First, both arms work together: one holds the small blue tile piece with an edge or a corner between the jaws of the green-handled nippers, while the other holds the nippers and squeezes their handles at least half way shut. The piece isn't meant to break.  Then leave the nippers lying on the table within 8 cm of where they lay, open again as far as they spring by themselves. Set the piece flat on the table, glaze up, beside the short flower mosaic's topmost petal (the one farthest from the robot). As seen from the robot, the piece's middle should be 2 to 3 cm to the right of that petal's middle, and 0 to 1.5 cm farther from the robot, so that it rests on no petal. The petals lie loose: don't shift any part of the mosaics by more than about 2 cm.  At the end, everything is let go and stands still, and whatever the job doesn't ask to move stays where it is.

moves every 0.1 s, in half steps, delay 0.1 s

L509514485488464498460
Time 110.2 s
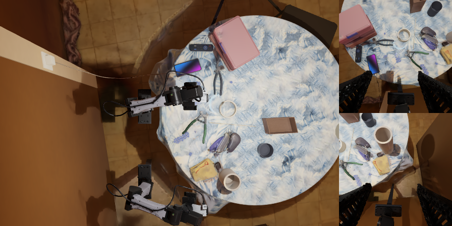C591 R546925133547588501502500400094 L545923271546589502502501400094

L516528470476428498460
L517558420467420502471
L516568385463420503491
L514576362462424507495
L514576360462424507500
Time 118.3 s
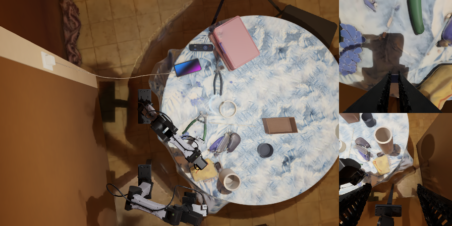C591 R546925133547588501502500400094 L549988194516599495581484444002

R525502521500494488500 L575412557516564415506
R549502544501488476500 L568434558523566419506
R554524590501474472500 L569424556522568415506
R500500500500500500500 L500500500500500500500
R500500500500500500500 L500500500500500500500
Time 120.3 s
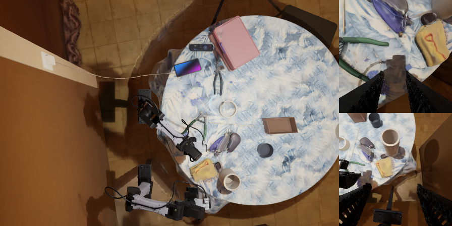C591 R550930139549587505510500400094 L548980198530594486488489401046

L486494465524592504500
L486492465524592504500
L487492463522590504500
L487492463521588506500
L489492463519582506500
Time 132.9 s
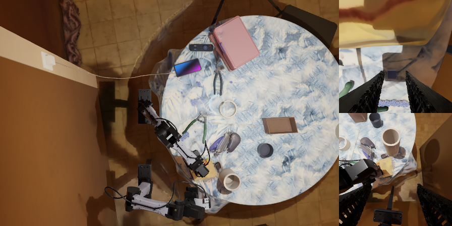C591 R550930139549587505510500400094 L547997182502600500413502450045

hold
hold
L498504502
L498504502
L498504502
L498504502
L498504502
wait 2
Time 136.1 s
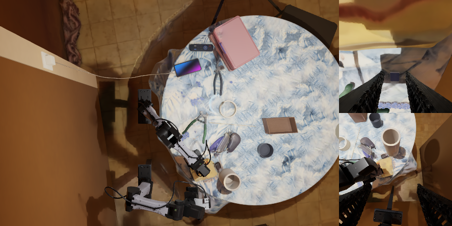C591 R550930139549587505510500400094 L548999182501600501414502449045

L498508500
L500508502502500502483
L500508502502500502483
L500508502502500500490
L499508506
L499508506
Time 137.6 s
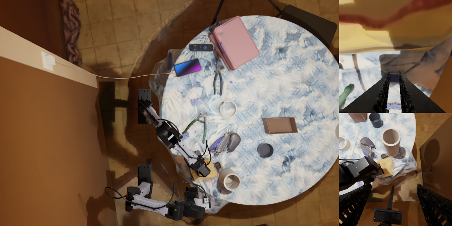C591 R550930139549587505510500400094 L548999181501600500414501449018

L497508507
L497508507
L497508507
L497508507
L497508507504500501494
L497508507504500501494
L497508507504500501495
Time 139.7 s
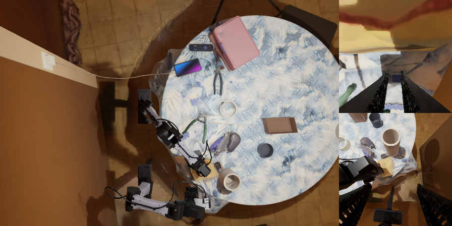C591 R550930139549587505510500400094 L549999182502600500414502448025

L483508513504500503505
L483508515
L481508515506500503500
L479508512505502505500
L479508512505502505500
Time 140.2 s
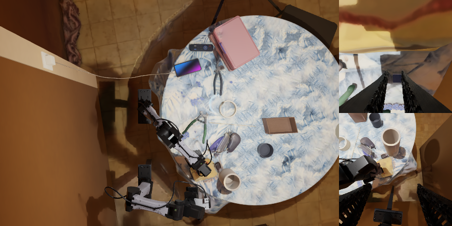C591 R550930139549587505510500400094 L550999182502600500415502448029

L479508512505502505500
L479508512505502505500
L479508512505502505500
L479508512505502505500
L479508512505502505500
L479508512505502505500
L479506512505502505500
L482502511504502503509
L482498511502502502509
L480496508502502502505
L478494506
L478494506
L478494508
L480498508
L478502508
L478504508503502505500
L476506510503502505500
L475506512505502505500
L475508514505502507500
L475508514505502507500
L475508514505502505500
L475508512505502505500
L475508512505502507500
L475508514505502507500
L475508512505502505500
L475508512505502505500
L475508512505502507500
L477508514505502507500
L475496512503502505500
L476486510500502502500
L476478508
L478470508498502500500
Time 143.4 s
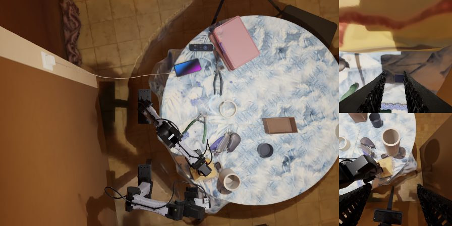C591 R550930139549587505510500400094 L551999182503600500415503448037

L478470508498502500506
L478468508498502500506
L478474508
L480480506500502502500
L480486506
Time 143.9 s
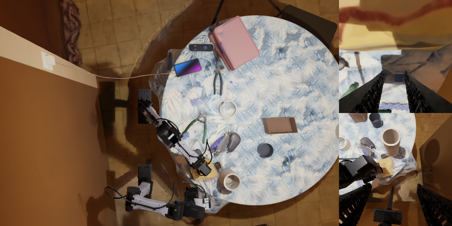C591 R550930139549587505510500400094 L550999183503600500415503448042

L480492506501502504500
L478498506
L478502506503502505500
L478504506503502505500
L480508506505502507500
L480508506505502507500
L480510506505502507500
L480510506505502507500
L480510506505502507500
L478510506505502507500
L478510506505502507500
L478510506505502507500
L480510506505502507500
L480508506505502507500
L480508506505502507500
L479508504505502507485
L478510506505502507485
L480508506505502505491
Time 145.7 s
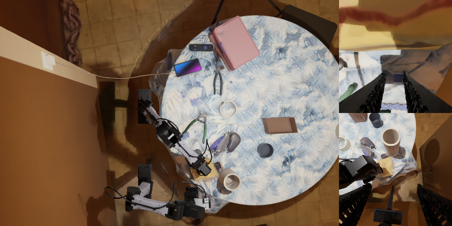C591 R550930139549587505510500400094 L550999182502600500415501448029

L484508509506502503500
L484508509506502503500
L484508509506502503500
L484508509506502503492
L486508510506502503492
L488508510506500503495
L490508512506500503500
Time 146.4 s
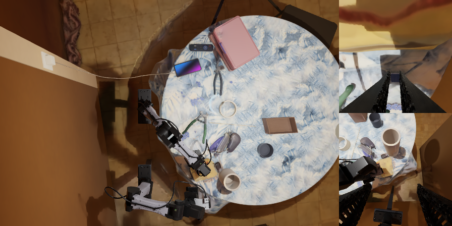C591 R550930139549587505510500400094 L549999182502600500414501448021

L492508513506500503500
L492508513506500503500
L492508513506500503494
L492508513506500503494
L492508513506500503500
L492508513506500503500
L492508513506500503500
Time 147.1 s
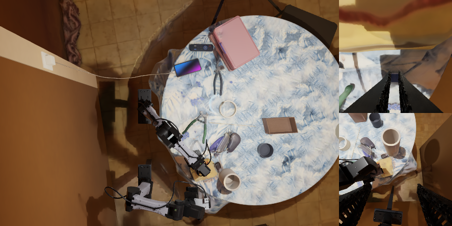C591 R550930139549587505510500400094 L549999182501600500414501448017

L492508513506500503500
L492508513506500503494
L492508513506500503494
L492508513506500503495
L492508513506500503505
L492508513506500503500
L493508513506500503500
L492508513506500503500
L492508513506500503500
L492508513506500503500
L492508513506500503500
L492508513506500503500
L492508513506500503500
L493508513506500503500
L492508513506500503490
L492508513506500503490
L492508513506500503490
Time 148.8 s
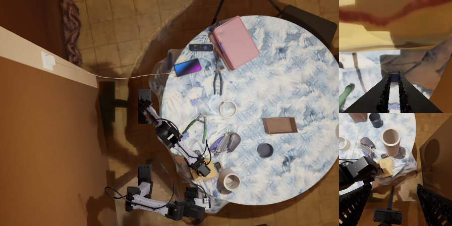C591 R550930139549587505510500400094 L549999182501600500414501448017

L492508513506500503490
L492508513506500503490
L492508513506500503490
L492508513506500503490
L492508513506500503490
L492508513506500503490
L492508513506500503490
L492508513506500503490
L492508513506500503490
L492508513506500503490
L492502511
L494496511504500501490
L494490509502500498490
L497486507
L497484507
L496480509500500498490
L496480509
L496482509
L497482507
L497482507
L497482507
L497482507
L497482506
L500482502
L502482498
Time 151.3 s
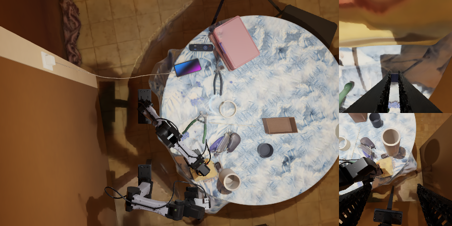C591 R550930139549587505510500400094 L548999184501600502414501449017

L505484495
L506486491494500497490
L505490493
L503496493
L503498494
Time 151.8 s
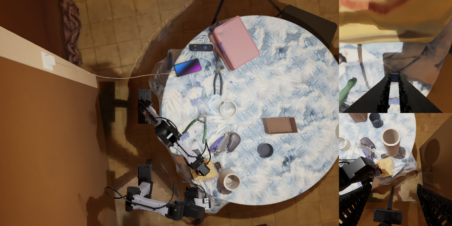C591 R550930139549587505510500400094 L548997183502600501414502448017

L503498494
L503500494
L503500494
L503500494
L503500494
L503500494
L505498495
L505500497
L505500497
L503500494
L503500496
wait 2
L517466487488502488490
L533434478476502475490
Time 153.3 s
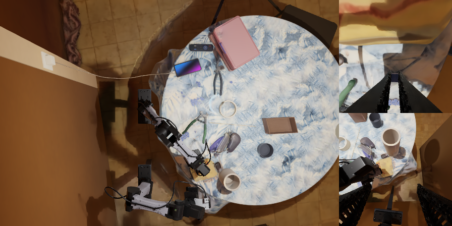C591 R550930139549587505510500400094 L548997183503600500414502448017

R524500525501494486500 L551380487454506455490
R548500550501488474500 L562346506440508440490
R553522597504472470500 L557370555435508435490
R552536626506464469500 L554406581435508435490
R548546643508458469500 L541444597437512437490
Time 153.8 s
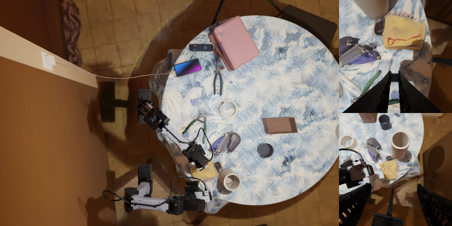C591 R553936153553584514526500403094 L555973193535589469417513445017

R548546647508458467500 L542452591435516435490
R549542650511458465500 L545432586433520424490
R548540654513458466500 L547410584430522416490
R550540656514456468500 L544396590434520408490
R550550658513454472500 L537392596439520403490
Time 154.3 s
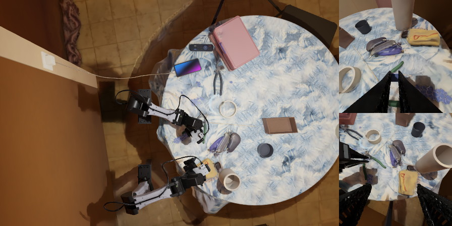C591 R555950184553577535557498418094 L561970222563555446427519435017

R545560659513452474500 L527440607451510424490
R539564662511450476500 L517486615461504446490
R533564661511448476500 L507548591469500480490
R529566660510448478500 L499584569471498503490
R524576645509454483500 L496574532478504510490
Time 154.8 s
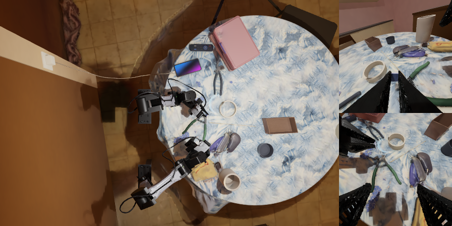C591 R559968213543574552580496440094 L567975248579527445440517422017

R521580636506458489500 L495562513482504511490
R523572614505468493500 L495538503486504508490
R528560601505474495500 L498530502489504506490
R526548578505482497500 L498518500491506504490
R523546563502488498500 L500508498492506500490
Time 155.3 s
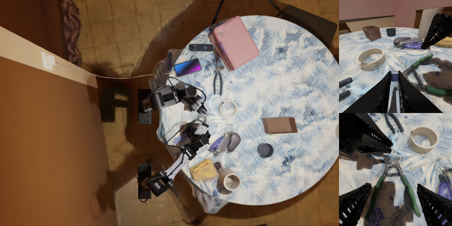C591 R559988231530577557590497456094 L566985251577531444440507421017

R517538548502490498500 L501502496494506499490
R515532541502492498500 L499504494494506499490
R512516531502494498500 L499506494494506501490
R514506525505494497500 L499506494494506501490
R512500521505496497500 L499504496494504499490
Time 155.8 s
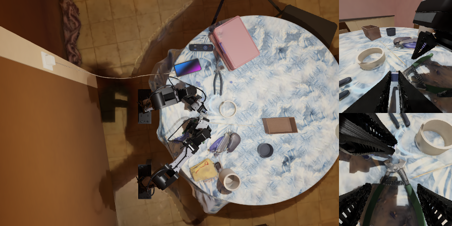C591 R560993236527578556591498459094 L566986251576530443438506421017

R509502518505496497500
R509504518505496497500
R509504518505496497500
R507504516505496497500
R504500511
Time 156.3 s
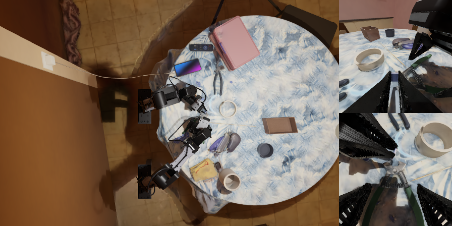C591 R561994237527577557591498459094 L567985250576528441438506422017

R503498507 L498504500
R501498504 L498504500
L498504500
L498504500
L498504500
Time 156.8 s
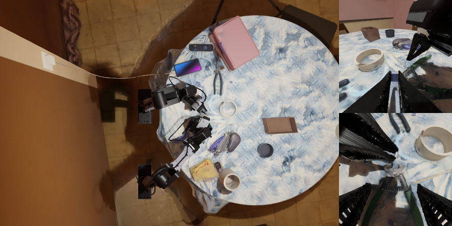C591 R562993238528576559592497460094 L567985250576528441438505422017

hold
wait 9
L498502500502500502506
hold
hold
hold
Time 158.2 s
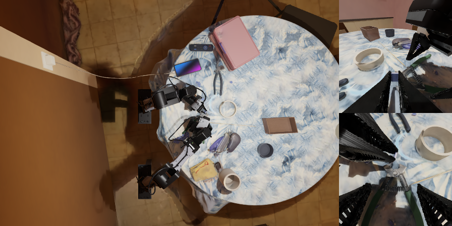C591 R562993238528576559592497460094 L566986250576528441438505422017

hold
L502498502
L504496503
L504494503
L504492503
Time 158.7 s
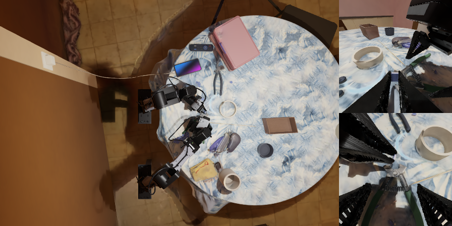C591 R562993238528576559592497460094 L566987250575530441438503422017

L504492503
L504490501
L504492501
L504494501
L504496503
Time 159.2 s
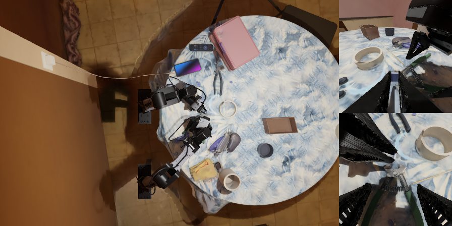C591 R562993238528576559592497460094 L566986250575529441438504422017

L502498500
L502496500
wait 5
R502510502499502504500 L508508501498500502500
R505520505497502506500 L514518503497500504500
R507524507497504506500 L516526503497500506500
R507522507499504506500 L512538500496500509500
R503516505499504506500 L504540499496500511500
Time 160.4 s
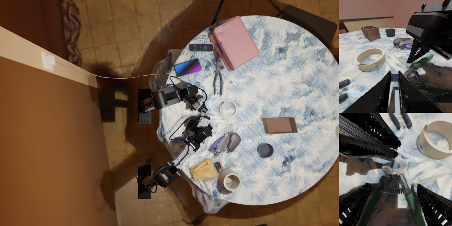C591 R562998238526578557592498460094 L568987251575529441438504422017

R503512505 L502538500496500511500
R503508505 L500532500496500509500
R502504502499502504500 L498532498496500509500
R504502503 L496532497496500509500
R503500505 L496530497496500509500
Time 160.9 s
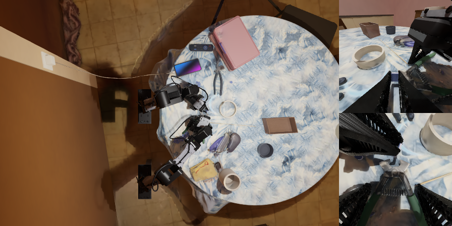C591 R562999239525579556592499460094 L569989251575531441438502422017

L496526497497500507500
L496524497497500507500
L496524497497500507500
L496522497497500507500
L496522497497500507500
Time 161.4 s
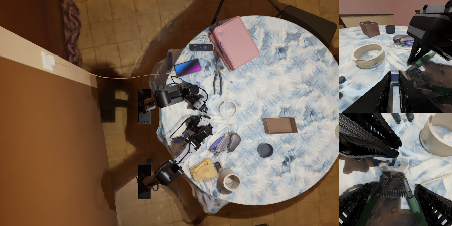C591 R563999239525579557592499460094 L569990251574531441438501422017

L496518497497500506500
R496502497 L498510500
R496502497
hold
L502496500
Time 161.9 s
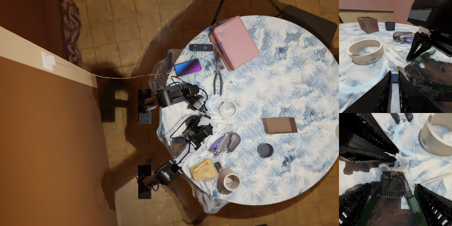C591 R563999239525579556591500459094 L568993251574533441438499422017

hold
hold
hold
hold
hold
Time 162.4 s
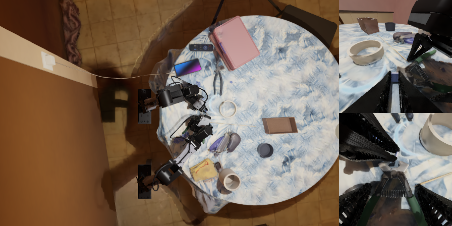C591 R563999239525579556591500459094 L569992251574532441438500422017

R498500502500508500500
R493500503500514500500
R493500505500520498492
R491500502498524498492
R492500499498526498488
R491500496498524498492
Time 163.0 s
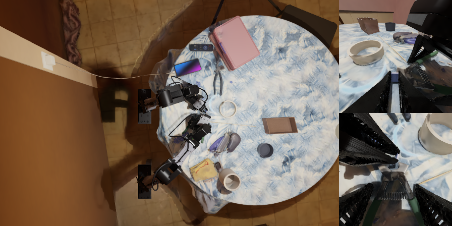C591 R562999241530579554587500451083 L569992251574532441438499422017

R489500494500520500489
R485500493500516500493
R483500493500510502490
R481500492500506502493
R481500492
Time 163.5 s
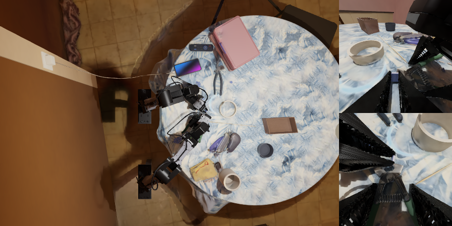C591 R563999241535578551583500444067 L569992251574532441438499422017

R483500491
R485500491
R489500492
R493500495498500502495
R497500495498500502495
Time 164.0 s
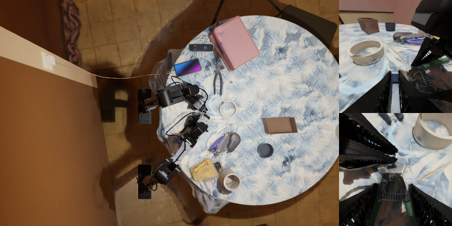C591 R561999241535578551582500443065 L569992251574532441438499422017

R499500496
R501500496
R499500496
hold
hold
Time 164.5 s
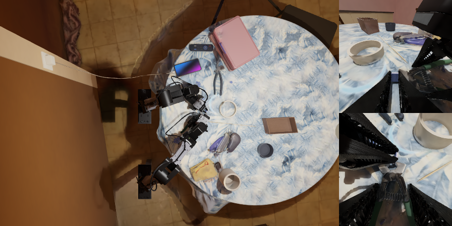C591 R561999241535578551582501443062 L569992251574532441438499422017

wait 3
L496502497
L494502497
L491502494
L489502494500500502500
L487502493
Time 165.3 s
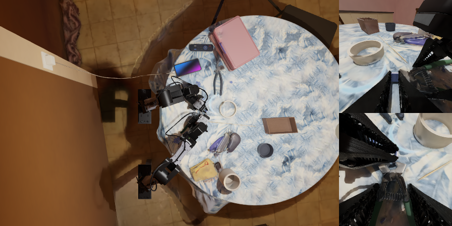C591 R560999240535579551582501443062 L569992251574532441438500422017

L485504491
L485504491
L485504491
L487502493
L487502493
L491500494
L496498497
hold
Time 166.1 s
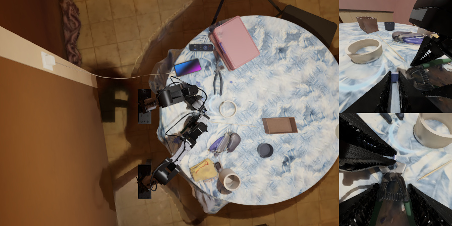C591 R560999240535579551582501443062 L567993250573533440437498422017

hold
hold
hold
hold
hold
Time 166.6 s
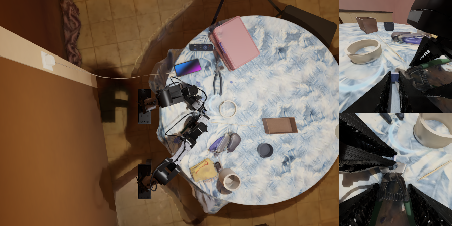C591 R560999240535579551582501443062 L567992250573532440437499422017

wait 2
R502500502500502498500
R500500502500504498500
R500500502500506500494
R498502502498508500494
R498502502500508500492
R498502502500508500494
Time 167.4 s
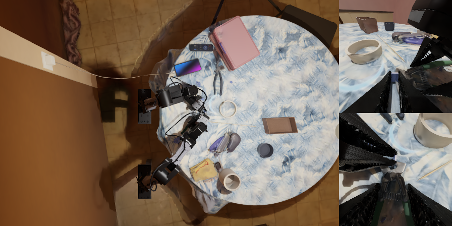C591 R560999240535579550582500442056 L567992250574533441438499422017

R500502502500508500493
R500502502500508500494
R500502502500506500495
hold
hold
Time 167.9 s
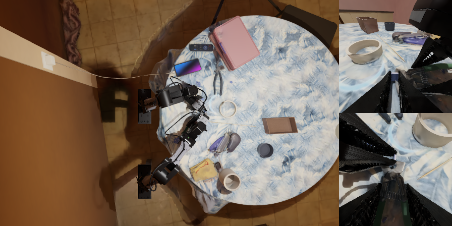C591 R560999240537579549580500440051 L567992250574533441438499422017

hold
hold
hold
hold
hold
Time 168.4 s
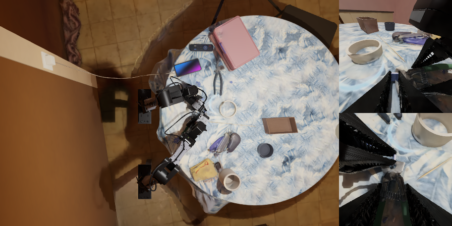C591 R560999240537579549580500439050 L567992250574533441438499422017

hold
hold
R500502500500498500520
R500502500500500500520
R500502500500500500511
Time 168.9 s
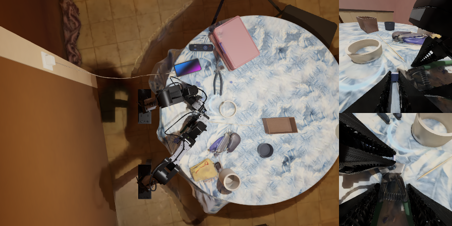C591 R560999241537579549580500439069 L567993250573533441438498422017

hold
hold
hold
R502502500500500498515
R502502498500500500515
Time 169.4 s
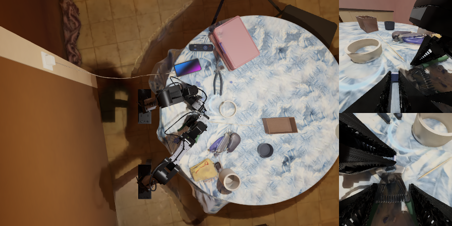C591 R560999241537579549580500439076 L567993250573533441438498422017

R502502500500500500508
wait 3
R500480498505500497500 L500484500501502494500
R501456496507500493500 L500470498502502490500
R497420483512502488500 L487484506505494507500
R497382473520504481500 L473500513506486523500
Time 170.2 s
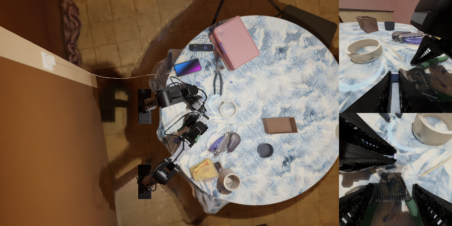C591 R558999239537580548580500439084 L567991250574533441438499422017

R499360451523508478500 L467492524513474539500
R504356436525512476500 L463490532521464549500
R509372420523516476510 L465498534527460560500
R510392412520518479510 L465516534527458572500
R509406422518516481505 L467536536525456582500
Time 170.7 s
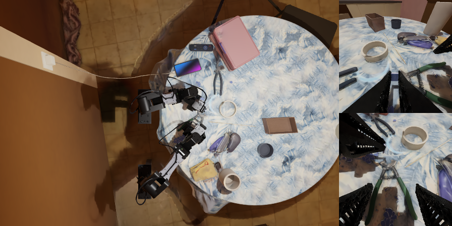C591 R555981225546572552576499435093 L565981253575550456450499413017

R509410432518514481500 L460542541524452586500
R506422446515512483500 L453536542524452588500
R505432454513510484500 L451526542524450586500
R507444465510508488500 L454518540525452582500
R506452469510506490500 L452524538525454584500
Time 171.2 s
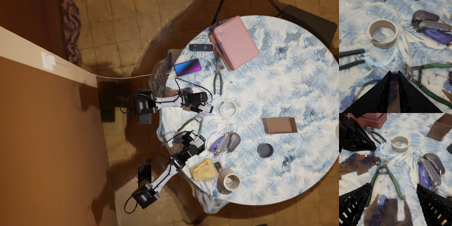C591 R555972215554565553571498430093 L566980257554582479473494404017

R506462479508504491500 L455530536523456582500
R503468486505502493500 L461524535522460575500
R503472494505502493500 L476518530521466561500
R503472494505500493500 L491514527519474550500
R503472494505500493500 L488532522516480544500
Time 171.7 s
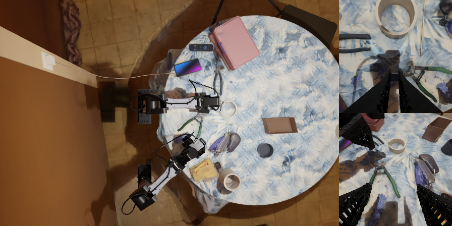C591 R555970213556564553570498428093 L569981260526596493493495400017

R503472494505500493500 L483550523513486539500
R503474496505500493500 L470556521511490537500
R502482498 L470552519511494530500
R500492500 L474530518510494522500
L479516516511496516500
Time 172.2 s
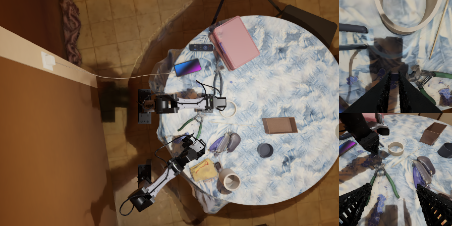C591 R556967212558562554569498428093 L570989261511599496499496400017

L481508517510496512500
R502496502 L481508517510496512500
R502496502 L481508515510498512500
R502496502 L481508515510498512500
R502496502 L483508513508498512500
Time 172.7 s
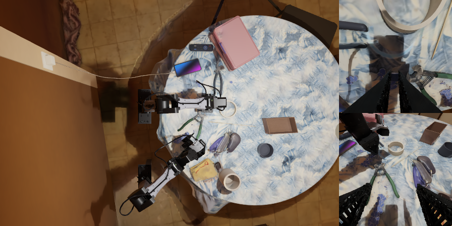C591 R555967212557562554569498428093 L569989262510600498499498400017

R504496503 L486506510506498509500
R502496502 L491504504503498505500
R502496502 L496500501
hold
hold
